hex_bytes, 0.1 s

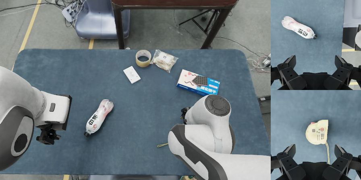R 223 768 143, 0 100 -1, 14 -1 -99, 85. L -258 562 120, -1 100 0, -4 0 -100, 85. Camera 868, -1 92 40, 100 1 0

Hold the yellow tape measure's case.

7FC80382A800800800002800800800800800800003
